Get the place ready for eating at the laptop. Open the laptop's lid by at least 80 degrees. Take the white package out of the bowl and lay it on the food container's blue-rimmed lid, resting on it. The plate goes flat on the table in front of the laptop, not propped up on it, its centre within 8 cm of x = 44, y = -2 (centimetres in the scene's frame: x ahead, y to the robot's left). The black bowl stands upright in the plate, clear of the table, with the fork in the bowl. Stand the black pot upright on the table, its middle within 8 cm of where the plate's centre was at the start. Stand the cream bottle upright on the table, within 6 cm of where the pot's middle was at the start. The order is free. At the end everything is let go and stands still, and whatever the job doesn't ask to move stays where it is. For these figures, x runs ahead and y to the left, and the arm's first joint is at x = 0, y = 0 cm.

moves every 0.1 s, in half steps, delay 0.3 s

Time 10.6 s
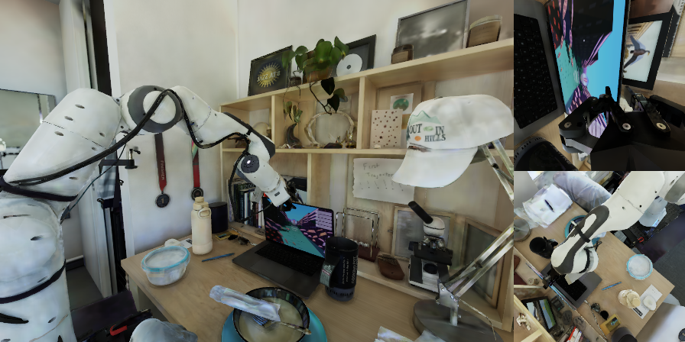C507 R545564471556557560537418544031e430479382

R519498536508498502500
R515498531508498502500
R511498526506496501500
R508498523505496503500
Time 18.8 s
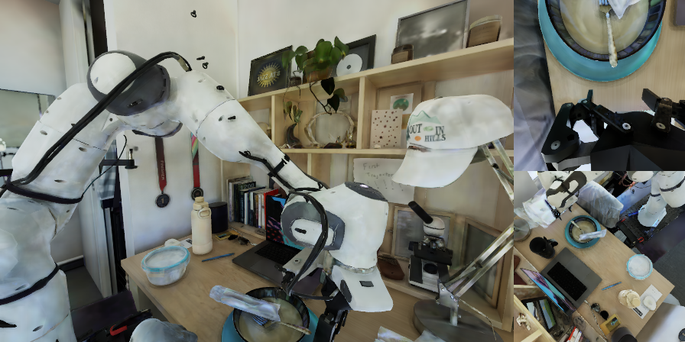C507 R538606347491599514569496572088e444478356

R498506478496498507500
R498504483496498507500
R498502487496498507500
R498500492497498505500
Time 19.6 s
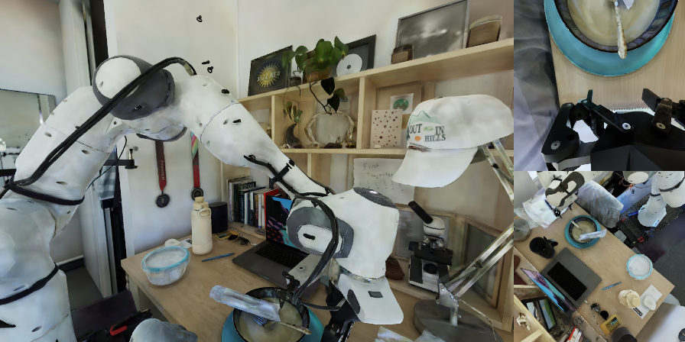C507 R538608342489599512569499572088e446479356

hold
hold
hold
hold
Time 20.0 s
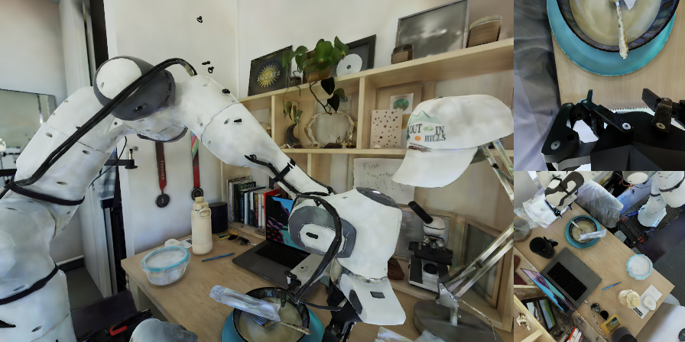C507 R538608342487598512569500572088e446480356

hold
hold
hold
hold
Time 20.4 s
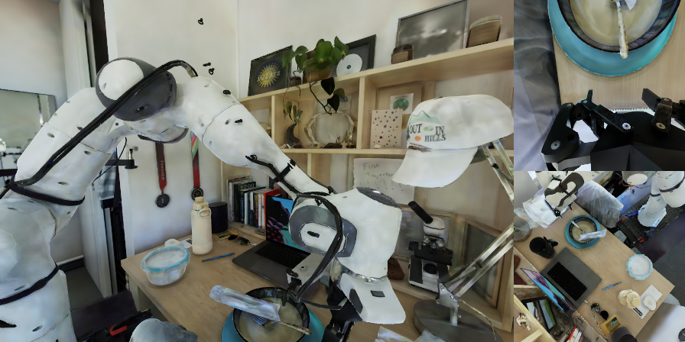C507 R538608342487599511569501573088e447480357

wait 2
R497522505
R495542509
R494564515
R496580520
R500576521
R502568517
R506554510503500495500
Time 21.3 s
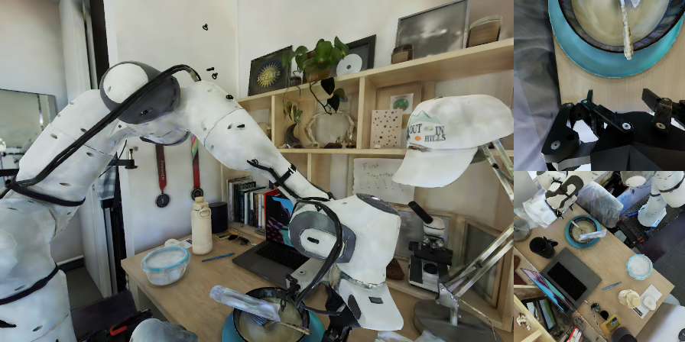C507 R536613342485598510568503573088e449483358

R510542508506500494500
R510536508506498494500
R509534509506498494500
R504526514506500494500
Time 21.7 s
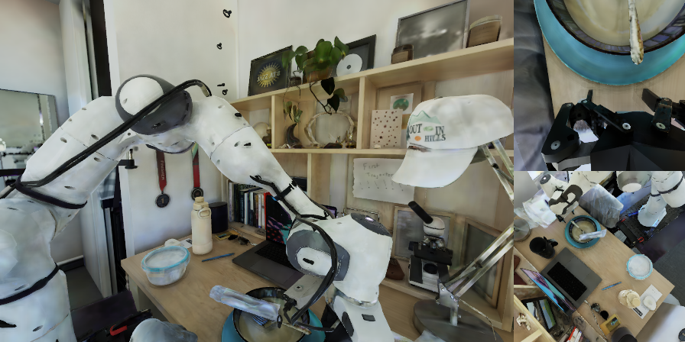C507 R535622344484598509569505573088e451487360

R498518520507500492500
R494510524507500492500
R486504526506500494500
R477502530506500494500
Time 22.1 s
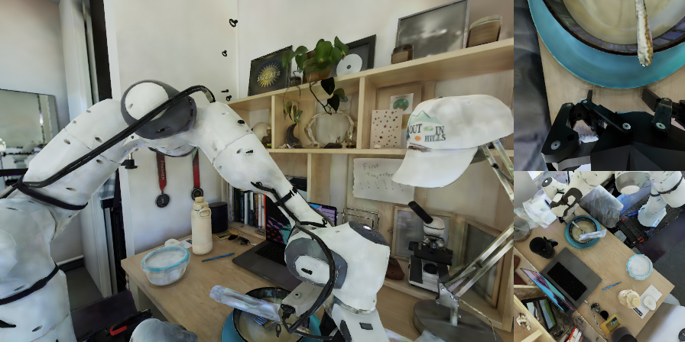C507 R535626344484598509568505573088e453488360

R469498536506500494500
R461496542506500494500
R451496548506502494500
R440496556506502497500
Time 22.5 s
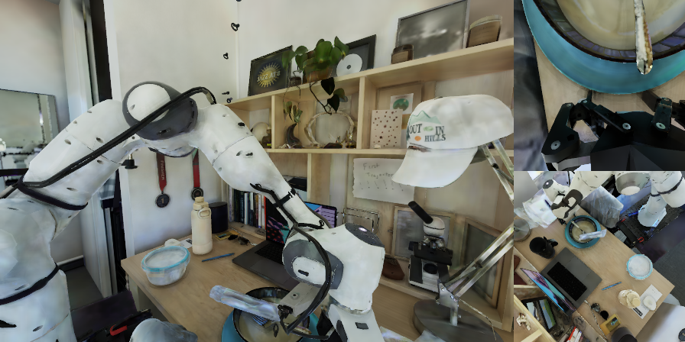C507 R534627346484598509568504573088e452488361

R432494563506502497500
R425494566508504498500
R424494568508504498500
R422494567508504498500
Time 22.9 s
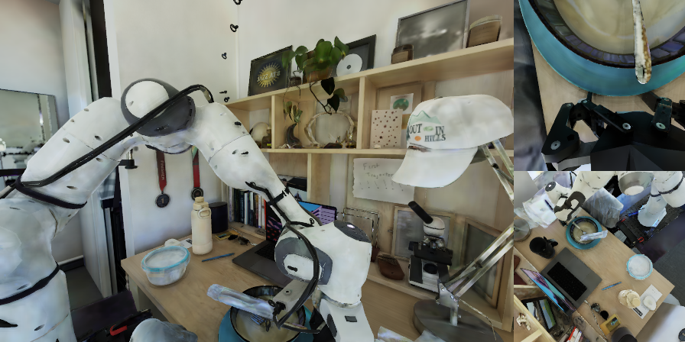C507 R530627350486599508567504574088e450486363

R422494567505504498500
R423494565505504498500
R423494565505504498500
R423494565505506498500
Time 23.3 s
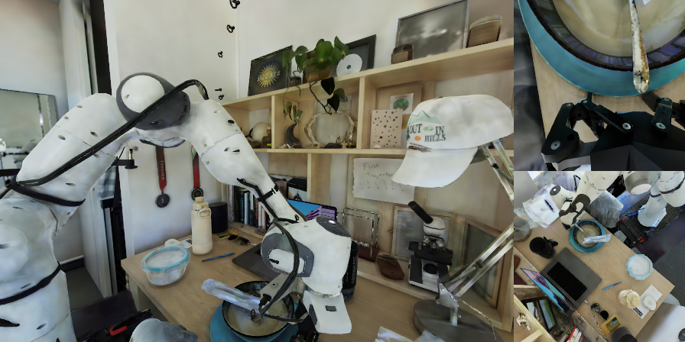C507 R523627357486599508567503574088e446482365

R423494563505506498500
R423494563505506498500
R423494563505504498500
R436494550505504498500
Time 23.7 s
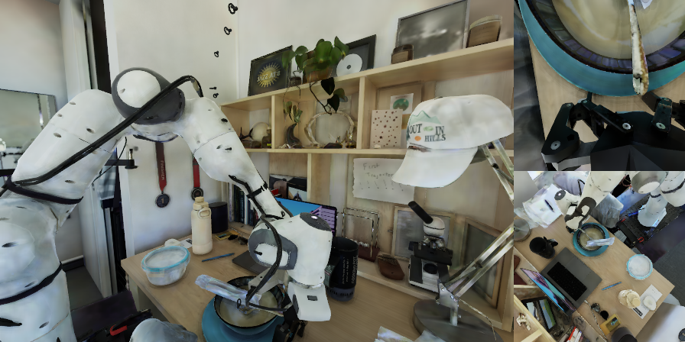C507 R517627364486599508567503574088e442479367

R438494546505504498500
R443494542505504498500
R446494541505504498500
R451494535505504498500
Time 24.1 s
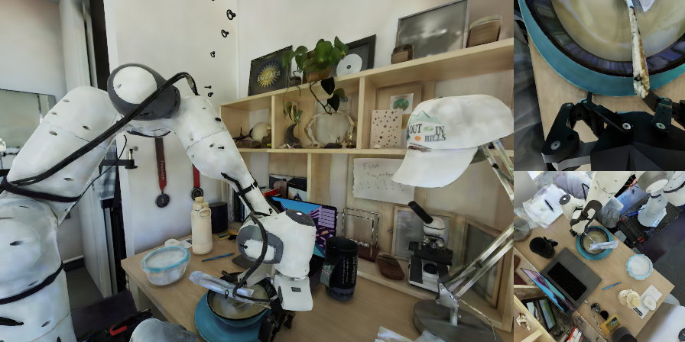C507 R510627370486599508567503574088e439477368

R454494534505504498500
R456494531505504498500
R458494532505504498500
R458494532505504498500
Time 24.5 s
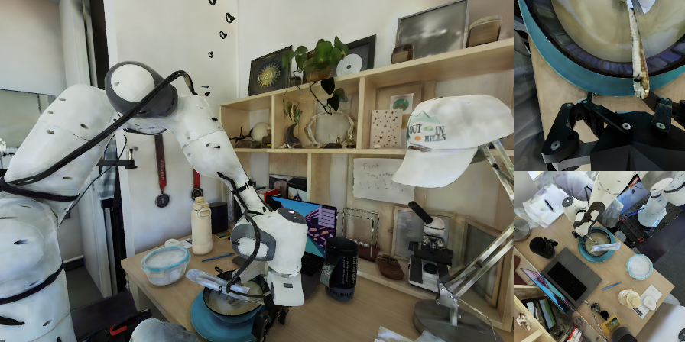C507 R507627373486599508567503574088e437476368

R457494533505504498500
R457494533505506498500
R461494529505506498500
R464494524505504498500
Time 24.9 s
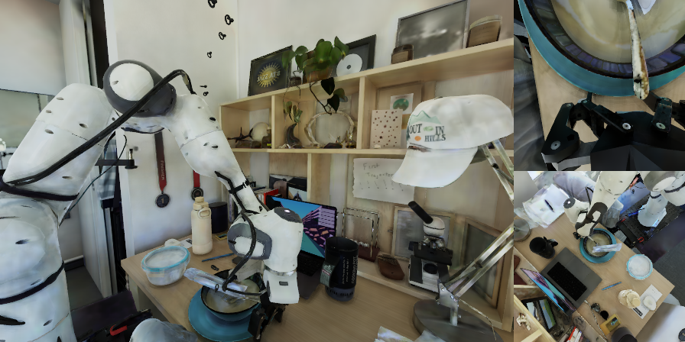C507 R505627374486599508567503574088e436475369

R469494519505504498500
R473494517505504498500
R473494517505504498500
R473494517505504498500
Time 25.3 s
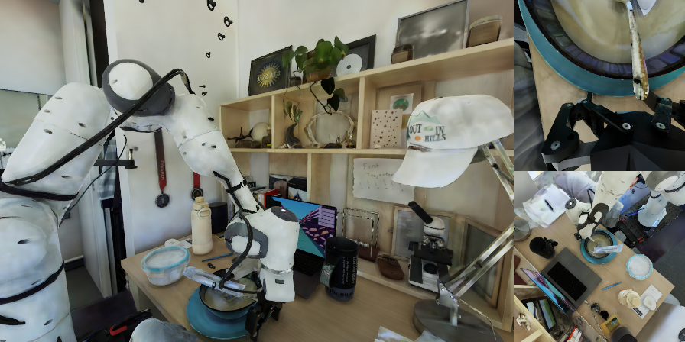C507 R503627376486599509567503574088e435474369

R475494516
R483494511
R494494503
R501494498
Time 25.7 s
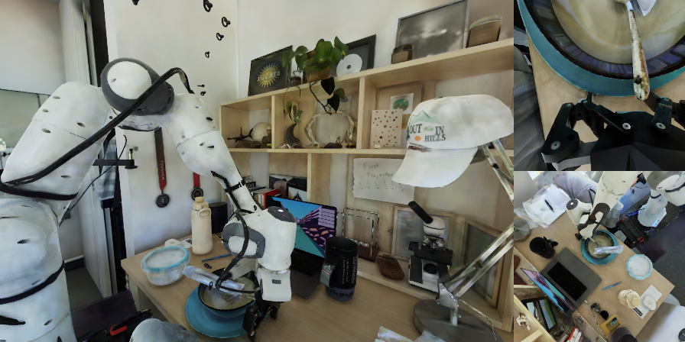C507 R501627377487599510568502573088e434473368

R507496495
R509498496
R509498496
R507500495
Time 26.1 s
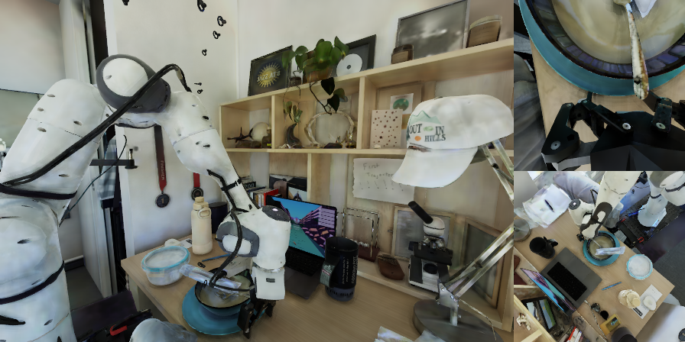C507 R499626378487598511568501573088e433472368

R507502495
R506502497
R505502498
R504502500
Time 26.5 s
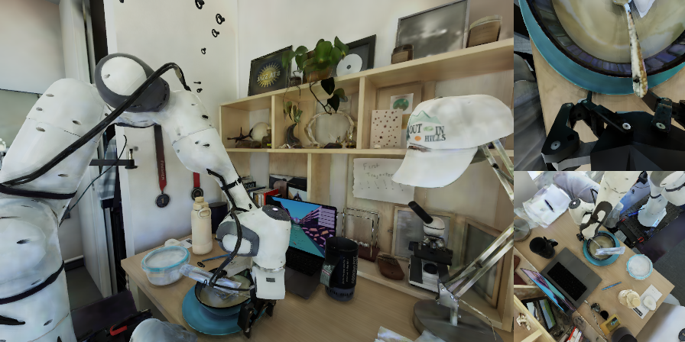C507 R499626378487598512569500573088e433472367

R504502500
R504502500
R504502500
R504502500
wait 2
R501504498
